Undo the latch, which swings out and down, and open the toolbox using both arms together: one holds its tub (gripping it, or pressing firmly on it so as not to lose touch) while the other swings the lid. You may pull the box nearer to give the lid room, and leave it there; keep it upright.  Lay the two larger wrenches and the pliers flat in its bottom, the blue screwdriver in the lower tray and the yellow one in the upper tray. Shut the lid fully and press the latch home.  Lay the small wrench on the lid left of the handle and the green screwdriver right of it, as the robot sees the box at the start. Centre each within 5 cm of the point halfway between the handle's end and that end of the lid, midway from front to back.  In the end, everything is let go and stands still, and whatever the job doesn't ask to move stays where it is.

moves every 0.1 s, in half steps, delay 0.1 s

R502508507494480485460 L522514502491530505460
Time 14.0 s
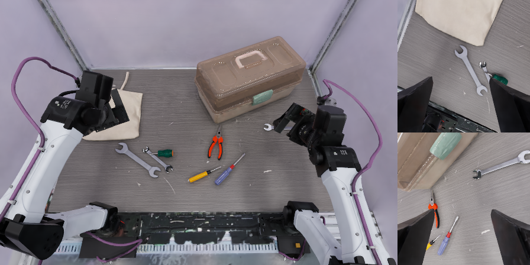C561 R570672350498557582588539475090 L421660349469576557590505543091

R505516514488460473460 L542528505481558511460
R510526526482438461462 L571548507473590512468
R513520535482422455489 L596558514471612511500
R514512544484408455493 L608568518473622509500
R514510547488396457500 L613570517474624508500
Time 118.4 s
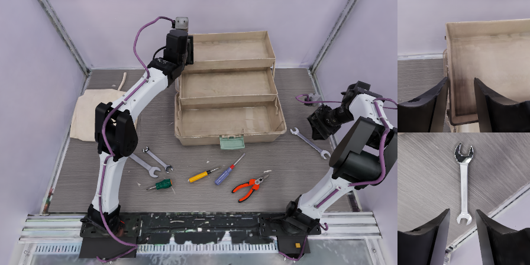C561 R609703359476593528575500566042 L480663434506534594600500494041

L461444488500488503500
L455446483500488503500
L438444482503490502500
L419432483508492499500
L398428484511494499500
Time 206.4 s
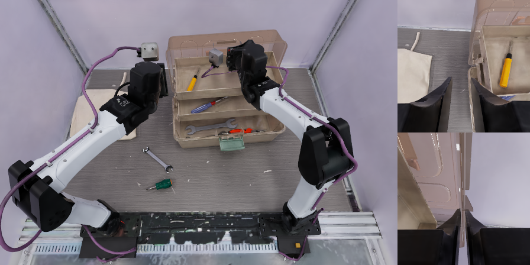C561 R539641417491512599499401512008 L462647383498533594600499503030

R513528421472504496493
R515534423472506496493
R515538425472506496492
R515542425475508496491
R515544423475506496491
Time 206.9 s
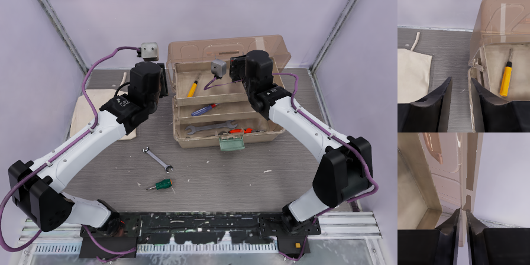C561 R540643402490524596498403524011 L462647383498533594600499503030

R515544423475508496490
R513542424475506496490
R515542423475506496500
R515542423477506497495
R513542424480506497500
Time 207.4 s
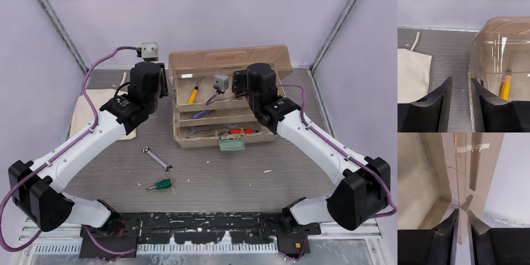C561 R541647388490534594497406534015 L462647383498533594600499503030

R512542429482506496495
R512544436485506496508
R510540442487506497500
R508538453491506498514
R507532462494506498500
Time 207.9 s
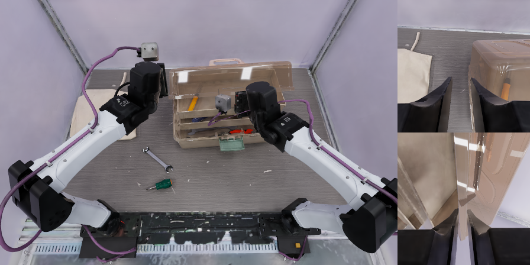C561 R543656373491547588496411546015 L462647383498533594600499503030

R502526474
R498516480508502503490
R493506489522502507489
R491496498535504510492
R487484507547504511500
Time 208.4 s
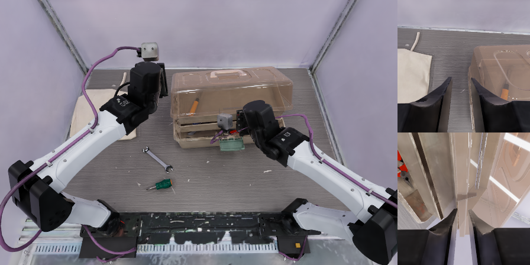C561 R545669362494555584494416554018 L462647383498533594600499503030

R484466518559504515500
R483450525566504519500
R481438528570504521500
R481428531571504522500
R481422528571504522500
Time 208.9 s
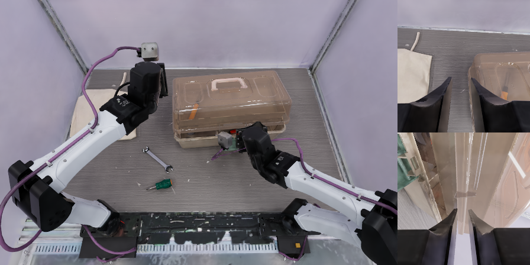C561 R546683357494545589493411545018 L462647383498533594600499503030

R481422528567504524500
R479426527564504525500
R480430525558502523500
R482434524552502521500
R480430522550502521500
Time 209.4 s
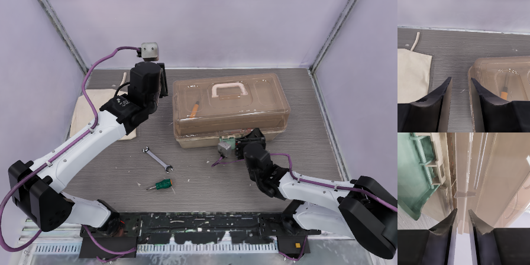C561 R547691356494532594493405532018 L462647383498533594600499503030

R478430521548502522500
R480432520546502523500
R479442517542500520500
R479448517538498519500
R481456515533498516500
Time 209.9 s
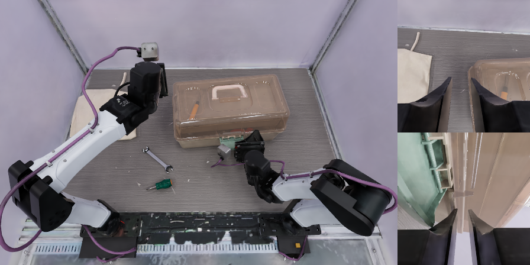C561 R547693356495522597496402521018 L462647383498533594600499503030

R481464515526496512500
R482472514521496509500
R480478512518494506500
R480482512516494505500
R483486502513494503500
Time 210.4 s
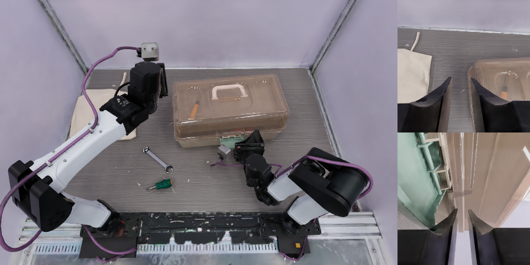C561 R547693356495514599499401514017 L462647383498533594600499503030

R485492493507496501500
R487492485504496498500
R489490479
R496488472504500495500
R502486468505504496500
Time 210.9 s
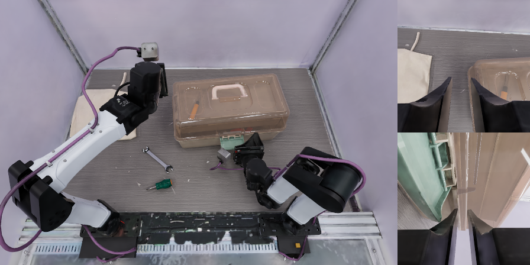C561 R546694353493514599499401514017 L462647383498533594600499503030

R496476482509502502500
R487460497515500509500
R485454509517502514500
R484456511516502512500
R484456511516502512500
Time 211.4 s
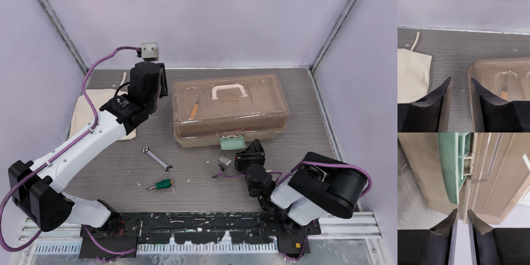C561 R547697349492518598493402518017 L462647383498533594600499503030

R484456511517500514500
R484454511517500514500
R483454512517500514500
R486456512517500514500
R486456512517502514500
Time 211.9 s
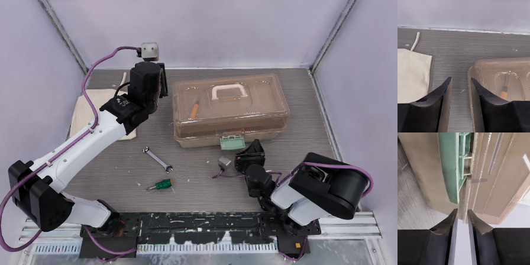C561 R547697348492518598493402518017 L462647383498533594600499503030

R486460512516502512500
R487468510511500511500
R492480507507500508500
R499492502
hold
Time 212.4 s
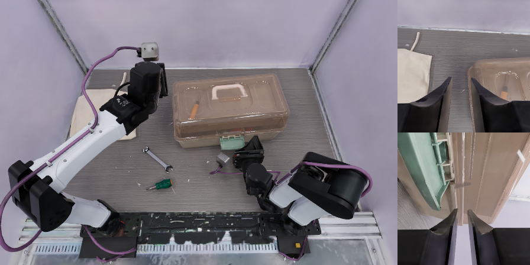C561 R545692350492512599498401511017 L462647383498533594600499503030

hold
hold
hold
R501496483500510500483 L483538469485488491510
R501494466498518499483 L468578437469478481510
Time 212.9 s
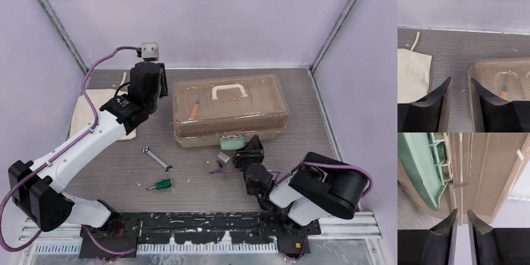C561 R545691350493511599498401511014 L462647383498533594600499503032

R495486445500526503490 L454604409464474477508
R496484436501530506500 L443620387464474477500
R494490432504532505500 L446616387469478481500
R496496431503532502500 L452604399475482483500
R486510436503524500500 L465602412475484486500
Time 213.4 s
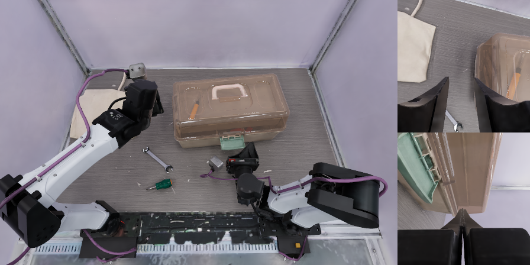C561 R539685340499506600507400506000 L454662369491547588598488516040

R477518444502516497500 L469608415474484488500
R467546464495502491500 L475618412464478485500
R455568480487490485500 L476628403455474483500
R457584497478482483500 L481620407451466482500
R459598506470478479500 L486614408447462484500
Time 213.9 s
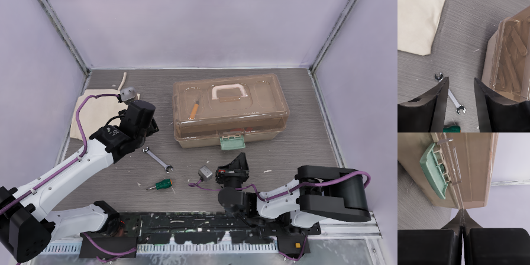C561 R530688332500506600511401506000 L449678357486560579593482530040

R471606515466476479500 L493600418444458487500
R478608521463478479500 L495592425443454491500
R484594533467482484500 L501570437449452494500
R481578541470482489500 L501554443455448496500
R494552531482492491500 L502552448460450499500
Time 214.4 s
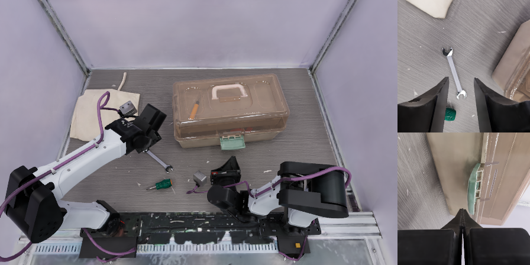C561 R525703336490523597501403524000 L448692349475579556581486557040

R505528516492500491500 L501552450462452503500
R508516503496500492500 L502558461469464504500
R509512502498502493500 L505558468478474503500
R508512499498500493500 L499542469484486505500
R508512499498500493500 L496526469486494505500
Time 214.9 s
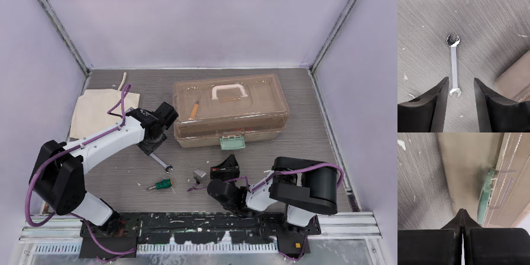C561 R525706339490528595500404528000 L450700348465586538565494575040

R508512499498500493500 L493516469488498506500
R508512499496500492500 L493514469488500506500
R508512499496500492500 L493514469488500506500
R508512499498500493500 L493514469488500506500
R507510501498500493500 L493514469488500506500
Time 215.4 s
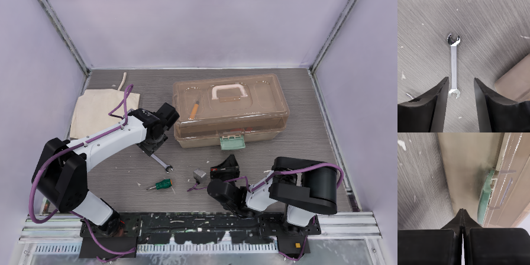C561 R525707339489528595499404528000 L451701348465586537564494577040

R507508501498502493500 L492514471488500506500
R506504499 L490512474488500506500
R504502498 L488510480491500505500
L491508485495500504500
L493506492
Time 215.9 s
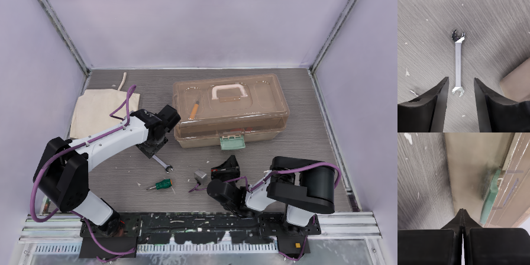C561 R526708339491530595495405530000 L450702345463587533564498577040

L496504495
R497496500
R497496500
R497496500 L502498504
R497494500 L502496504
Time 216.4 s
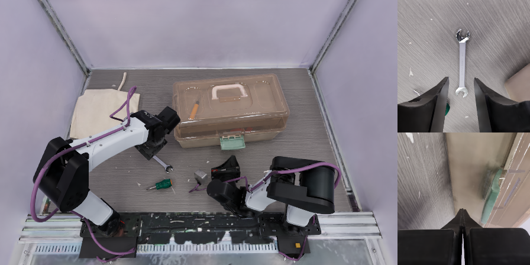C561 R526708339491530595495405530000 L450703344462587532564500577040

R497494500 L502496504
R499496502 L502496504
R499496502 L502496504
R502496501 L502496504
L500496503
L500498503
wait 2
R492494517500496503500
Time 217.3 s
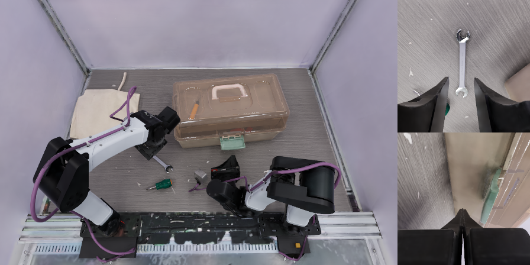C561 R526708339491530595496405530000 L450703344462587532564500577040

R485490532502494504500
R482490542502494504500
R479494547500492503500
R484498533497492498500
R494498518495492491500
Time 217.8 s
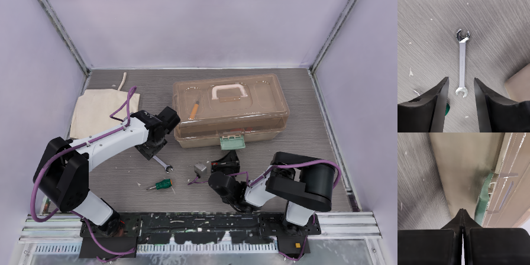C561 R526706344493528596499404528000 L450703344462587532564500577040

R499490504493494489500
R501480496495496491500
R500468497495496494500
R496464499495496494500
R495466506495494494500
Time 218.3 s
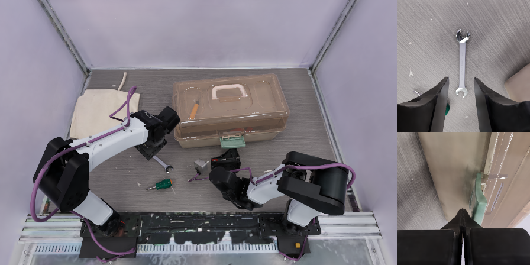C561 R526701346493529596497404529000 L450703344462587532564499577040

R491466511495494494500
R490474520495494496500
R488476526497494498500
R485484529497492498500
R485488529497490498500
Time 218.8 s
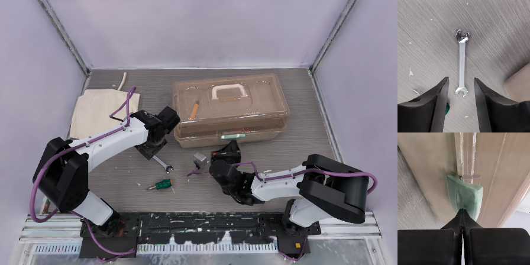C561 R526694348493528596498404528000 L450703344463587532564499577040

R487494520497492498500
R490496513498494499500
R490496510
R490496510
R490498510
R490498510
R488498509
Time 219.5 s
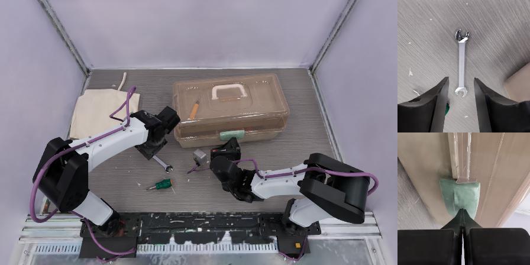C561 R526693350493529596497404529000 L450703344463587532564499577040

R488496509
R488498509
R488498509
R488498509
R488496509
R497500488499498502500 L509526507502502497500
R504502465497502500500 L518552516508502493500
R511502447497502498500 L516570512506502495500
R517506432498504496500 L511578509502502497500
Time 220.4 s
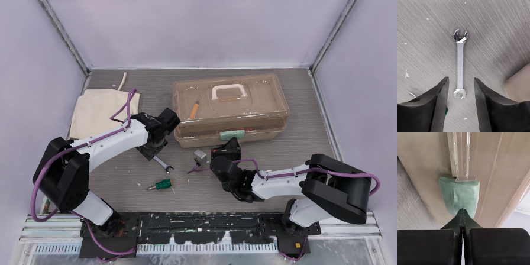C561 R526692349493529596497404529000 L450706345464587534564497577040

R509510449498500496500 L509570505499502502500
R506516469497498498500 L507562501
R508520486 L507550498496502502500
R510520490 L505542494
R510520490496500495500 L506540495
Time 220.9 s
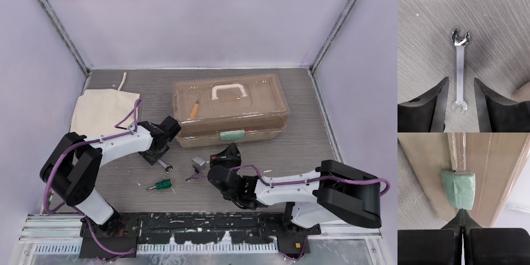C561 R524690343491528596499404528000 L450716345464587534564496577040

R510518490496500495500 L508540493
R510518490496500495500 L506534492495502504500
R510518490496498495500 L503526490494502505500
R509516492496498495500 L501518488495502504500
R509516492 L500516490495502504500
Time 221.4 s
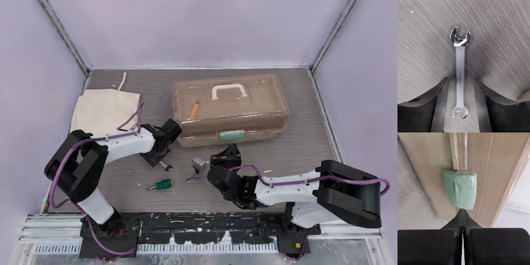C561 R524691343491529595499404529000 L451720344464587534564497577040

R506512495 L500514490495502504500
R502506497 L502514491495502504500
L502514491
L502514491
L501512493
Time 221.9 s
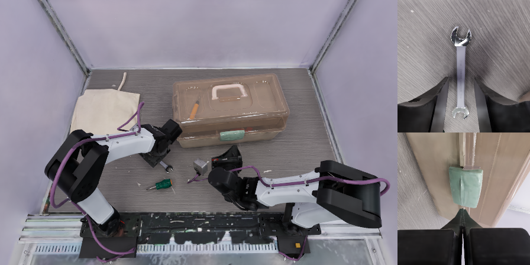C561 R526693342491530595497405530000 L451720344464587534565497576040

L499510494
L499510494
L499510494
L499510494496500502460
L499510494496500502460
L501510496497500500473
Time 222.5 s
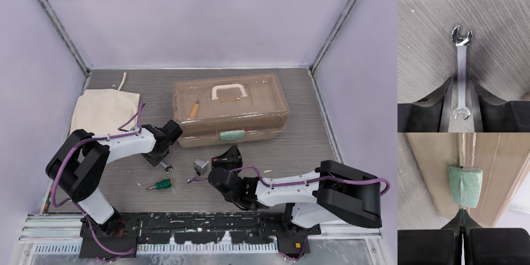C561 R526693342491530595497405530000 L450720344463587533565499576020

L502510497497500500489
L502510497498500499489
L502510497498500499489
L502510497
L502510497
L502510497
L502510497
L502510497
L502510497
L502510497
L502510497
L494482488495500504490
L487456477489500507490
L488426480489504504490
L491396485494506498490
L509378505505522474490
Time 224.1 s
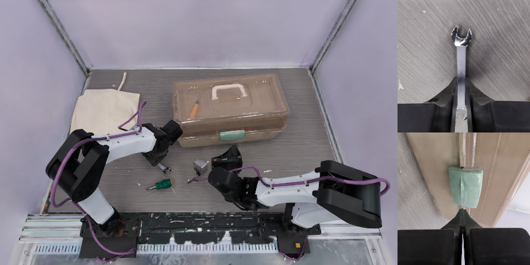C561 R525693342491530595497405530000 L449718342460587530565504575013

L520376513510538455490
L519382518516550449490
L512392520521556453490
L515400519524560466490
L518398522526560472490
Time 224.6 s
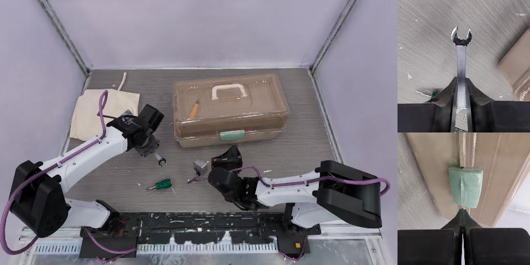C561 R525693342491530595497405530000 L450697344487589543577481561013

L521392529524552483490
L520384536520542488490
L527374546518532494490
L527376546512524497490
L532394543503522502490
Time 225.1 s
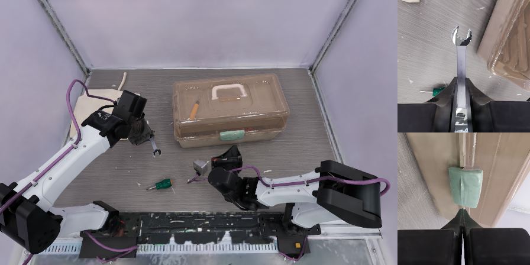C561 R525693342491530595497405530000 L453679349506585553587470539013

L536406541498520506490
L546408546495522509490
L557408547495526509490
L569414551498530509490
L574424552501530508490
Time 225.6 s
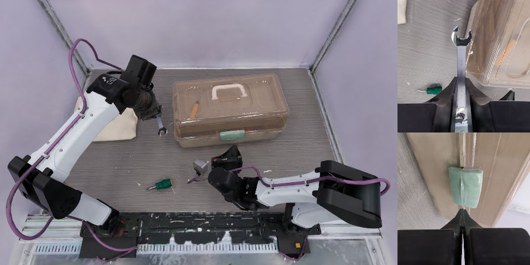C561 R525693342491530595497405530000 L462663361507585551592474530013

L573440546504530505490
L572450544508530503490
L565462538509528502490
L561466535510528500490
L556470529510526497490
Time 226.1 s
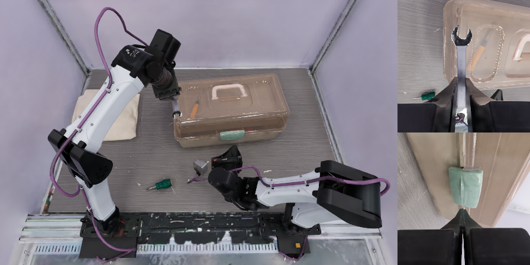C561 R525693342491530595497405530000 L476656372511585551597478515013

L553474526510524497490
L548480522511522496490
L547482524512520494490
L537488521512514491490
L532488525514510488490
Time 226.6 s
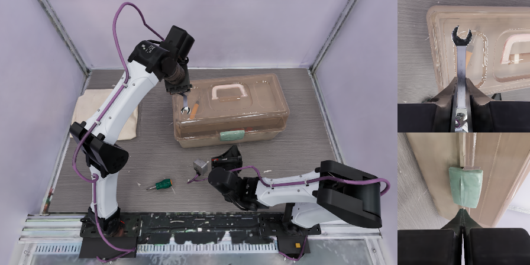C561 R525693342491530595497405530000 L484658377514585551598481504013

L527490524515506487490
L524498521515506487490
L521490516515506487490
L519476515517506485490
L519458515519506482490
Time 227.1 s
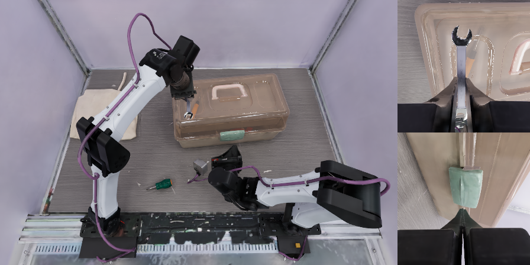C561 R525693342491530595497405530000 L486668379513587548599483504013

L517462514518504484490
L519470515518504484490
L521480516517504485490
L517482514513504487490
L513482510510504490490
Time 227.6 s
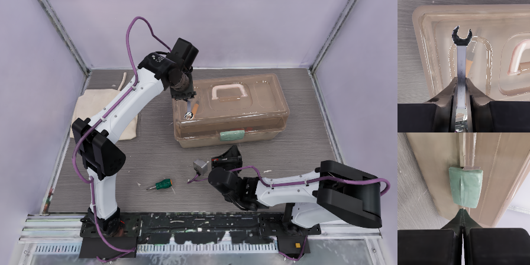C561 R525693342491530595497405530000 L487669379515585551598481503013

L513482510507504491490
L512482507507504491490
L512482507506504492490
L512482507506504492490
L512482507506504492490
L512482507506504492490
L512482507506504492490
L509484507508504493490
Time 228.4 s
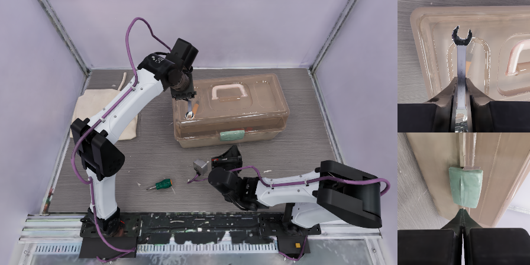C561 R525693342491530595497405530000 L488668380517584552598479502013

L506484505506502495490
L502486501
L499486502
L497486498
L497486498
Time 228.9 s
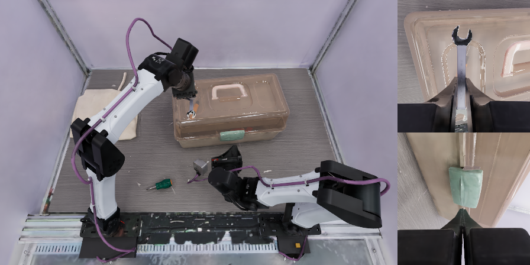C561 R525693342491530595497405530000 L489668381519583553597477500013

L495486496
L497488498
L497492498
L498496499
hold
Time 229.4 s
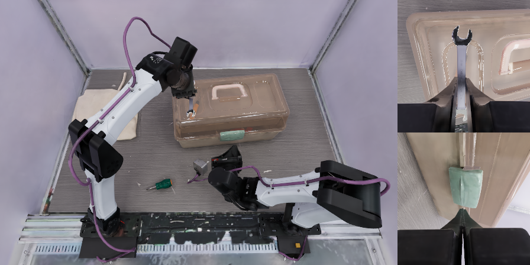C561 R525693342491530595497405530000 L489666380520581554597476500013

L497504500
L499504502
L499504502
L499504502
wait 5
L499504502499500502518
L500502500499500502518
L500504500499500502517
hold
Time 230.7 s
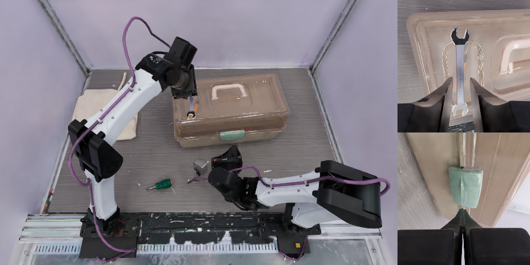C561 R525693342491530595497405530000 L489666380520581554597476500029

L498504499
L498504499
L498504499
R503498500502502501500 L499504502
R503496500503504502500 L500504503
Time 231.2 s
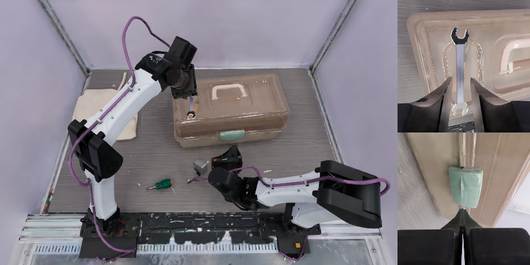C561 R525693342491530595497405530000 L489666380520581554597476500030

R489508479490490500540 L493490492496500502500
R476520456475478496540 L485478481492500507500
R460520441466470499540 L481462475491500505500
R452518438460468499524 L480454474492500507500
R440514443456474501520 L477462474489500507500
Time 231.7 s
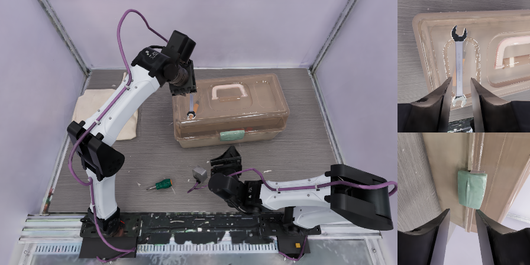C561 R522694336481537591494407537046 L488659379520581555597476500030

R432510447452476503511 L472474474488500509500
R425512447445480503500 L456490468484498508500
R420516443438482502500 L440500463482498506500
R404524438424482499500 L420506456481496505500
R392532431416480498500 L404498448480494502500
